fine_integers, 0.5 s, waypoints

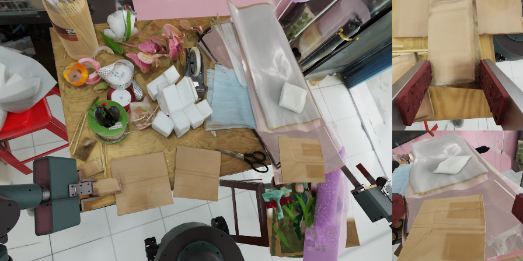R 329 -408 140, 92 3 -38, -10 -94 -32, 86. L 456 330 49, -2 -50 -86, -100 6 -1, 36. Camera 407 221 721, 21 -28 -94, -24 -94 23
32890,-40822,14033,-24182,3876,-16063,8600,45568,33047,4939,18609,-19792,5097,3611

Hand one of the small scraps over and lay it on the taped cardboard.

39488,-24537,14188,-22171,886,-14322,8600,45529,33401,4689,18722,-19759,5014,2456
